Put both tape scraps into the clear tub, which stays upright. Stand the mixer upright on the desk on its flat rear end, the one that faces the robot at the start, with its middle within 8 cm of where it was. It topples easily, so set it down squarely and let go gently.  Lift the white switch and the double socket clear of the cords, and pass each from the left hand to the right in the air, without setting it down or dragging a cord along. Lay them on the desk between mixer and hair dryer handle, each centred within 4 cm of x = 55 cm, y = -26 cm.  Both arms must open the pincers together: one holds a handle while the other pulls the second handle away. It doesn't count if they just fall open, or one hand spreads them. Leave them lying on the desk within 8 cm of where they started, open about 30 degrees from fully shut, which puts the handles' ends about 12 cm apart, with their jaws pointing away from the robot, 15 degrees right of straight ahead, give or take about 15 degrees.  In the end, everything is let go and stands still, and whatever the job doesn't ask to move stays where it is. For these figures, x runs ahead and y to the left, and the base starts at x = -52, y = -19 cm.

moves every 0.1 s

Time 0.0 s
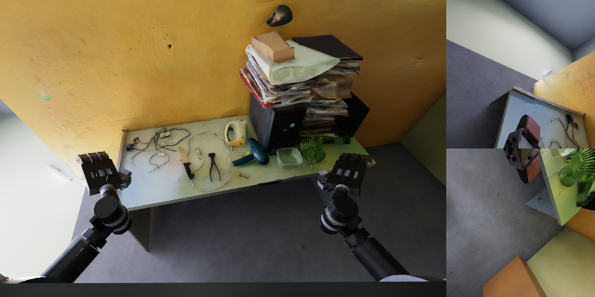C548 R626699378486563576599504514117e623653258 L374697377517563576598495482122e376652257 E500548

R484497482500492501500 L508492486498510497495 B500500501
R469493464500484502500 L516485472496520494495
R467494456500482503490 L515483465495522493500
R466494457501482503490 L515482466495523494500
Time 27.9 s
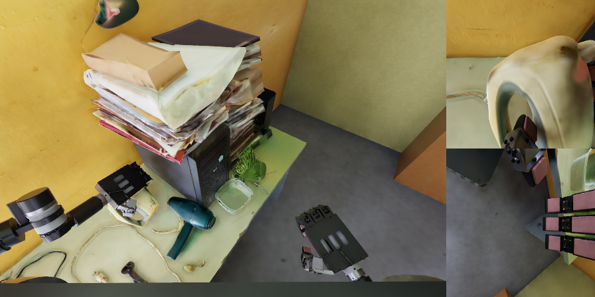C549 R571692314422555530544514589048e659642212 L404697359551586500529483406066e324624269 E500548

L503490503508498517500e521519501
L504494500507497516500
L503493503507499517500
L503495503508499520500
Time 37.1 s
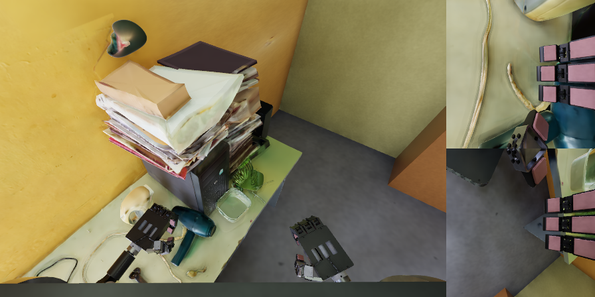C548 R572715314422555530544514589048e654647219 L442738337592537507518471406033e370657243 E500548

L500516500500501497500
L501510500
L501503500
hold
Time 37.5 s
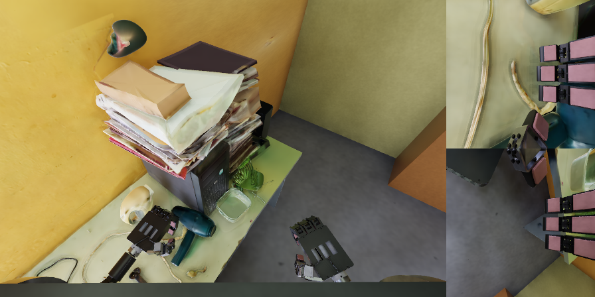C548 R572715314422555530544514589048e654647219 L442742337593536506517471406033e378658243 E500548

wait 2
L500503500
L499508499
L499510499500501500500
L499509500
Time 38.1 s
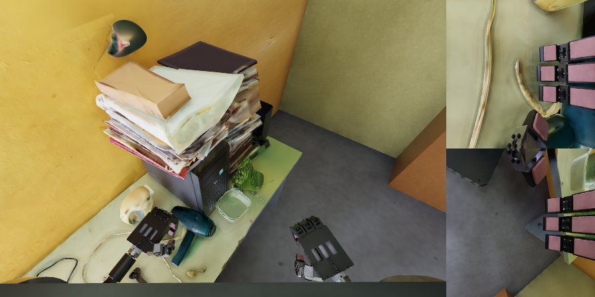C548 R572715314422555530544514589048e654648219 L442745337593535505516471406033e385659244 E500548

L499509500500501500500
L500510500
L501511500
L500513500
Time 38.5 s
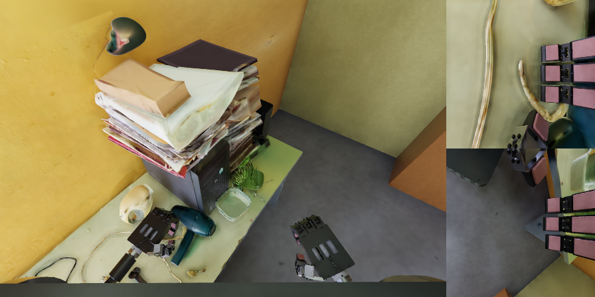C548 R573711314422555529543514589048e657645220 L443745337594535505516471406032e397656246 E500548

L500509500e504507502
L500505500
R500496500 L500503500500501501493
R500496500 L499503500500501500493
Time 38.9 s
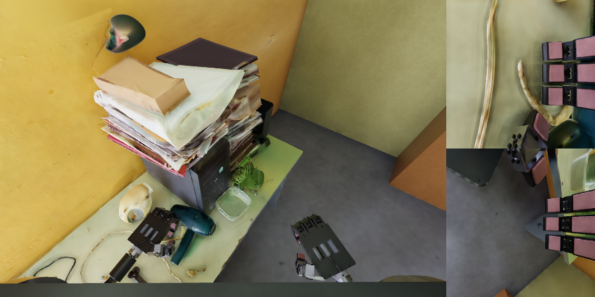C548 R573710314421554529543514589048e658645219 L443745336593535504516471406024e397656246 E500548

R500498500 L499503500500500500493
L500503500500500500492
L500502500500500500493
L500502500500500500494
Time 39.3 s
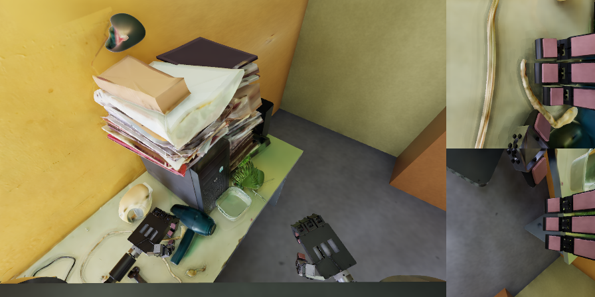C548 R572705312422554531545514588048e654640215 L442741336593535503514471405010e395652247 E500548

hold
hold
hold
L499497500
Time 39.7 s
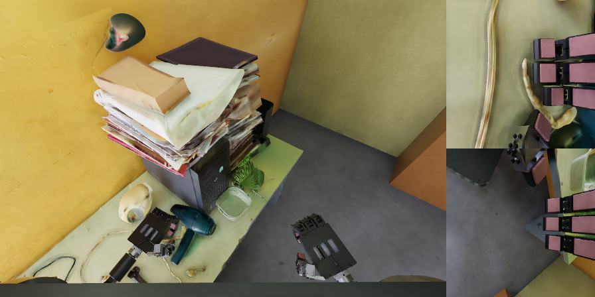C548 R572705312422554531545514588048e655640215 L442740336593535503514471405009e393652246 E500548

L499493500
L498488499e467504478
L497484499
L498484498
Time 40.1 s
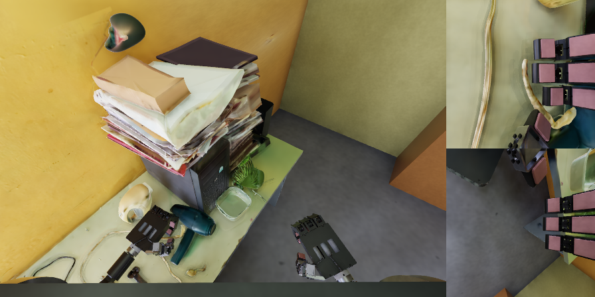C548 R572705312422554531545514588048e655640215 L442735336593536503514471405010e383653239 E500548

L499484498
L498484498
L499485498
L499492498e485500495
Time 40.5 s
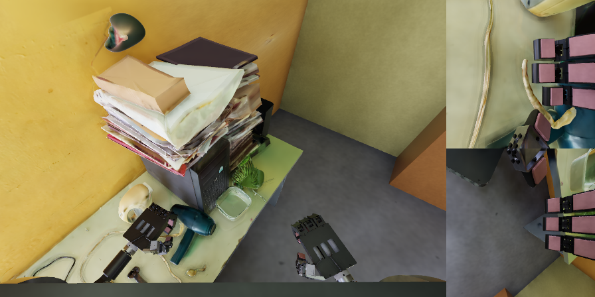C548 R572705312422554531545514588048e655640215 L442729336593536503514471405010e376652234 E500548

L499498499e490500500
hold
hold
hold
L510487495
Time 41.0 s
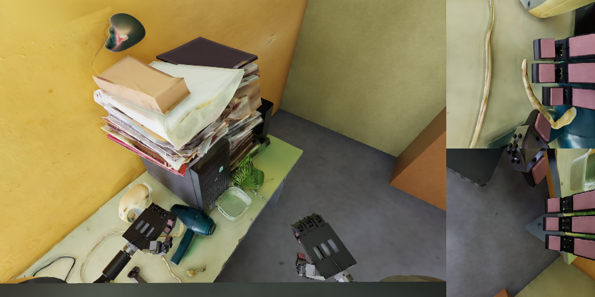C548 R572705312422554531545514588048e655640215 L442727335593536503514471405010e374652233 E500548

L519474490
L526473487
L530477488500500501500e504499482
L538482489501500502500e513501488
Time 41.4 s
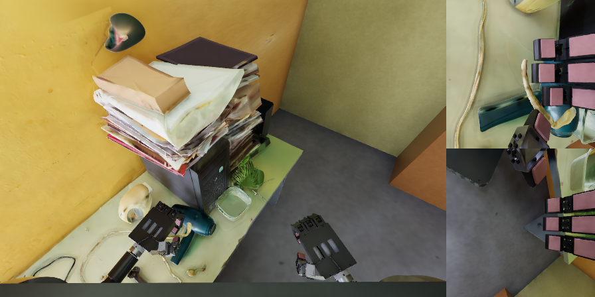C548 R572705312422554531545514588048e655640215 L454717331592538503515472405010e376651225 E500548

L545485489501501502500
L547486489
L547486489500500502500
L546488492500500503500
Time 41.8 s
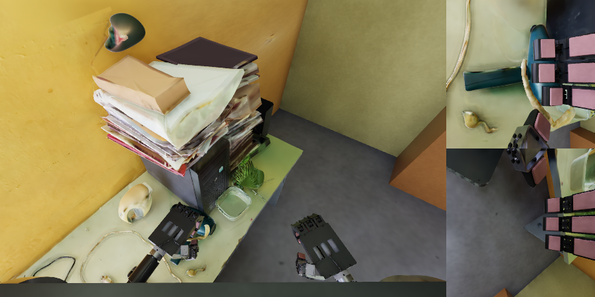C548 R572705312422554531545514588048e655640215 L473711326591542503515474405010e390651220 E500548

L545488495501501502500e532498498
L541492503501501502500e529499508
L538495510500501502500
L534498520501500503500
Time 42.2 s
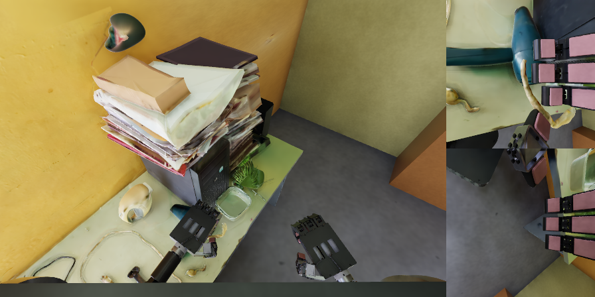C548 R572705312422554531545514588048e655640215 L488709327589545502515475404010e402650222 E500548

L531501527501500504500
L529503532501501504500
L527504535501501503500
L525504534502501503500
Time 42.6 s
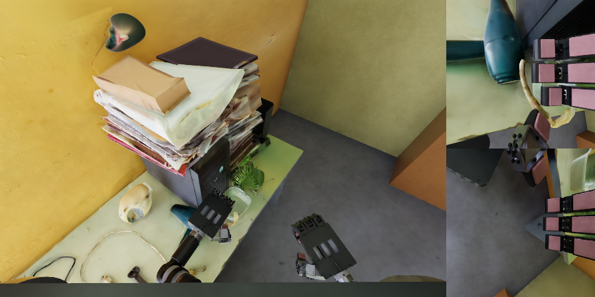C548 R572705312422554531545514588048e655640215 L502711342586551502516478404010e417647238 E500548

L524504531502500503500
L520503526501500503500
L517502522501501503500e516488533
L516502521e516487532
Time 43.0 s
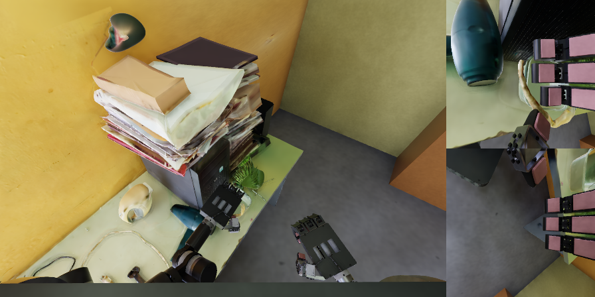C548 R572705312422554531545514588048e655640215 L509712351584554503516480403010e425643251 E500548

L515502520501501502500
L511502518501503508500
L508502516500504512500
L502503510500505513500
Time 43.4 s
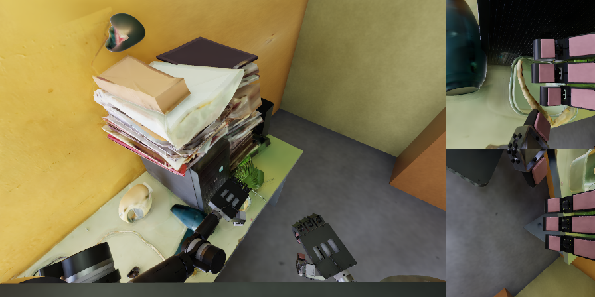C548 R572705312422554531545514588048e655640215 L513714358578563500515482403010e433636262 E500548

L499502506500507514500
L496503504499507515500
L496503503499507515500
L496503502499507514500
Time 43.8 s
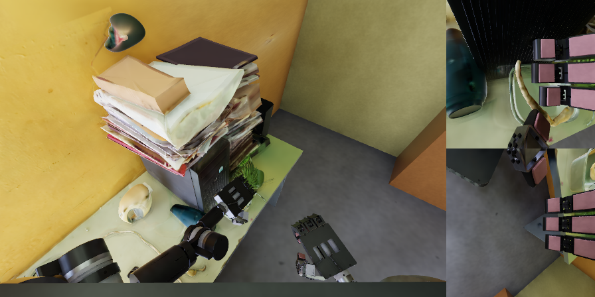C548 R572705312422554531545514588048e655640215 L512716360558581491507484401009e435633264 E500548

L497503502499507513500
L497502501499506510500
L499501500499504507500
L499502500499504507500
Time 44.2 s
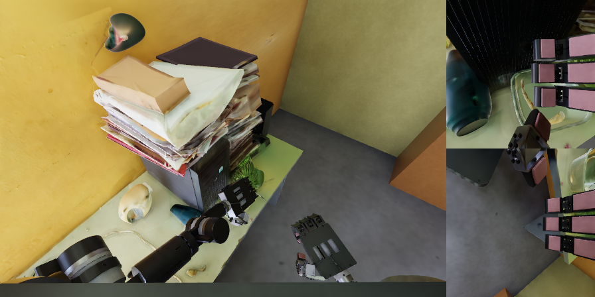C548 R572705312422554531545514588048e655640215 L510717361543589486500485401009e437631266 E500548

L500502500499503506500
L500501500499503506500
L499501499499503504500
L500499500499500504500
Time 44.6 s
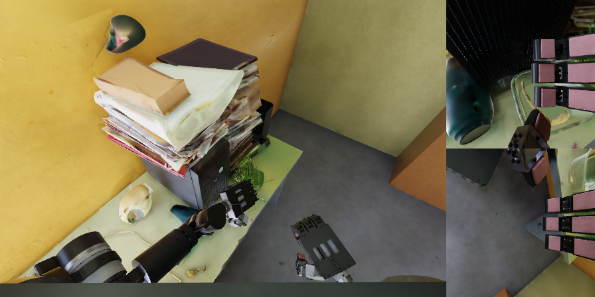C548 R574710314422555529543514589048e658644219 L510722362538591485497485401009e439633269 E500548

Re495489506 L501500499499500505500e503470521
Re494487507 L500500499499502507500e506453536
L504500498497502506500e506454541
L506500500498502506500e504467537
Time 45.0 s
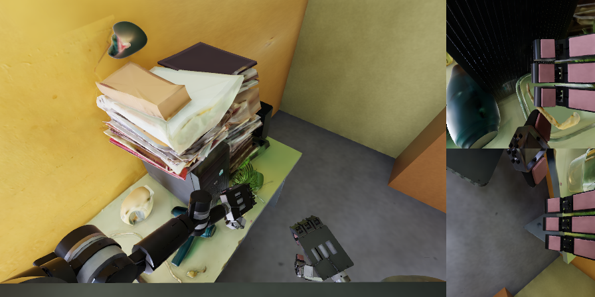C548 R572715314422555530544514589048e654647219 L506730362531594484494485401009e439630275 E500548

R500505500 L508498498497504503500e502476530
R500506500 L509497496497502500500e500487517
R500504500 L504499499
hold
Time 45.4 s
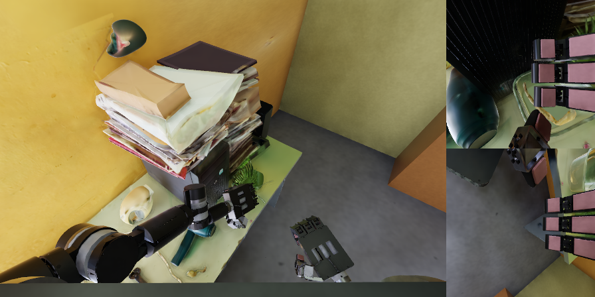C548 R572715314422555530544514589048e654648219 L508728361528594480491482402009e439623283 E500548

hold
hold
L501502500500502504500
L499504500498505506500
L501502500498502504500
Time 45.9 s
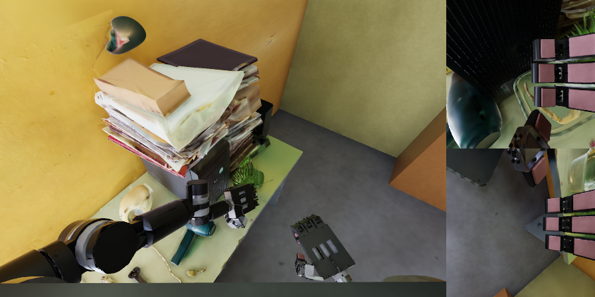C548 R573711314422555530543514589048e657645219 L509724361522595478489480403009e441617287 E500548

hold
R500498500
R500496500
R500497500
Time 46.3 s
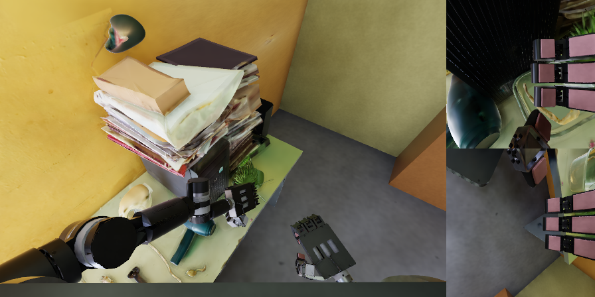C548 R573709314421554529543514589048e657644219 L509723362522595478489480403009e440615288 E500548

hold
hold
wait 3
R500495500 L502498500501500498500
R500489500 L503495500501500496500
